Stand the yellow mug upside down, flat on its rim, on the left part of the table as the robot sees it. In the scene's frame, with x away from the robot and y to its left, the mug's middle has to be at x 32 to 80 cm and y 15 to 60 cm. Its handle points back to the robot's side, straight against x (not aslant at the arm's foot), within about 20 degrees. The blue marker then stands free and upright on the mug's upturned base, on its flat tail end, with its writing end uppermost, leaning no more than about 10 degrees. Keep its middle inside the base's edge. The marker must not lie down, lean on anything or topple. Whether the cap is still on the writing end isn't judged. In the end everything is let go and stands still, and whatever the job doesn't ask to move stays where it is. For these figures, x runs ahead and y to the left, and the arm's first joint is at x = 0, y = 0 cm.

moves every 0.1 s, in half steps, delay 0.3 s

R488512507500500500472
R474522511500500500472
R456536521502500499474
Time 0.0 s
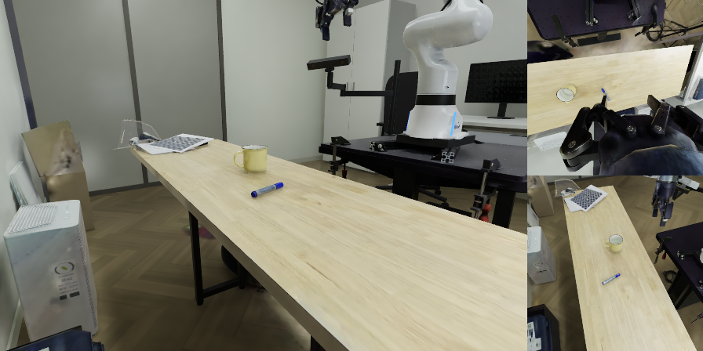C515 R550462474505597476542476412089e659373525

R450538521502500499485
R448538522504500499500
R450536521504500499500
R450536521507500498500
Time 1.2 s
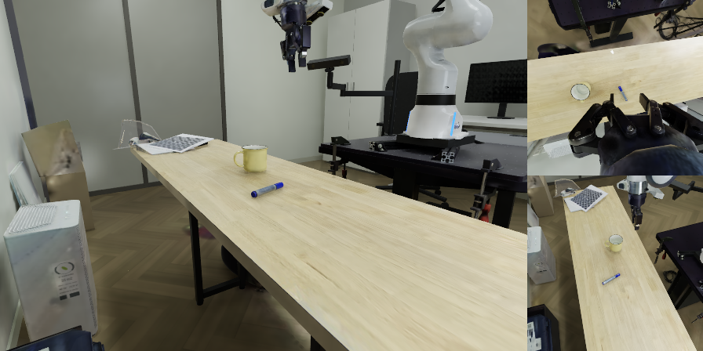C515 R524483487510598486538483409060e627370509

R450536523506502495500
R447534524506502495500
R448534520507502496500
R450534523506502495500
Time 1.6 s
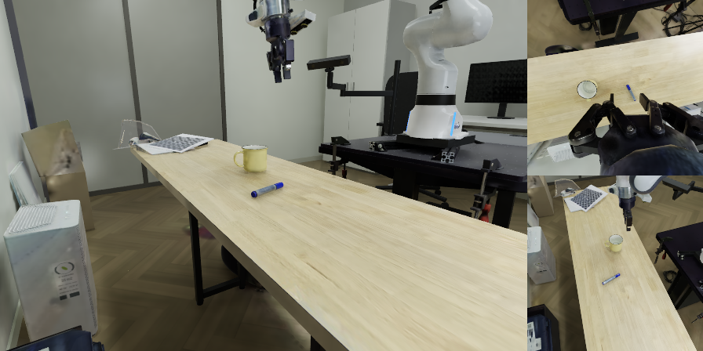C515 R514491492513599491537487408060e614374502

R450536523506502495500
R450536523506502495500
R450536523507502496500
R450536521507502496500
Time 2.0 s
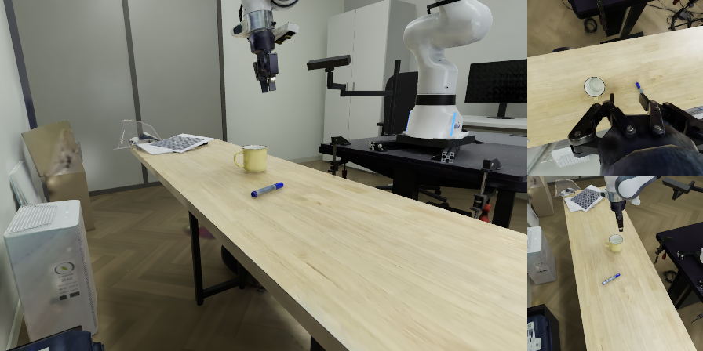C515 R504499497515599496535491407060e601380497

R448536520506504495500
R450536521506504493500
R450538521508504494500
R450538521508504494500
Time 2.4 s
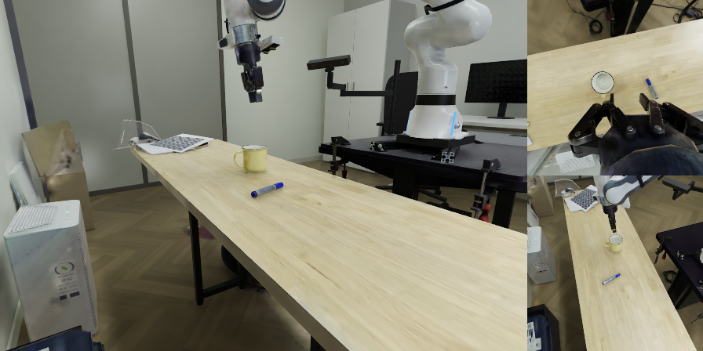C515 R493507502518598501533495406060e589389493

R453540519506504493500
R454540522504504493500
R455540520504504493500
R472524511502502494500
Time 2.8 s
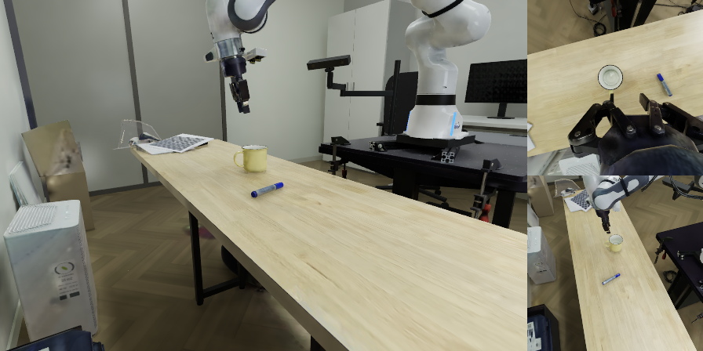C515 R484516506522597506530499405060e578401492

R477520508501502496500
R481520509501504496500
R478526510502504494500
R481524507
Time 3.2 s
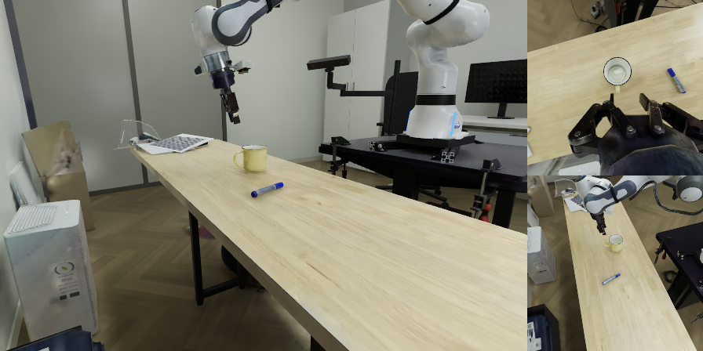C515 R477523510527596508528500404060e569414493

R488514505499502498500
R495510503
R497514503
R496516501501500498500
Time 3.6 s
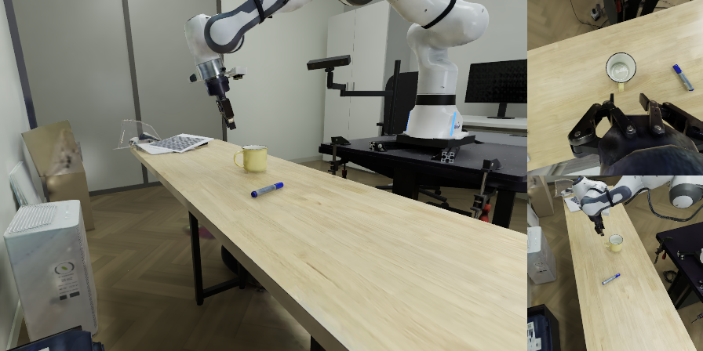C515 R473528512530595509527500404060e566422495

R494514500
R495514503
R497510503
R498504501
